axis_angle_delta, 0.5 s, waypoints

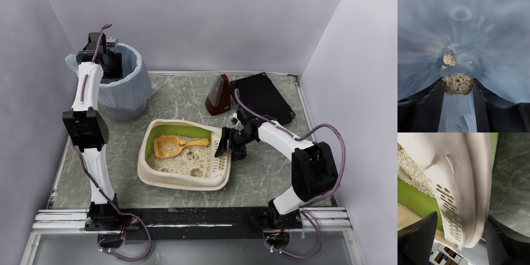R 229 -116 86, 4 53 -85, -8 -84 -53, 60. L 563 341 192, 65 0 -76, 2 -100 1, 40. Camera -177 8 946, 52 -3 -86, -1 -100 2

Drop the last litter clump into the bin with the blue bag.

right position: 0.0 0.0 0.0; rotation: 0.47 0.68 -0.56 0.1; gripper: 2.1
left position: 1.8 0.4 -1.9; rotation: 0.20 -0.51 0.84 3.5; gripper: 0.0
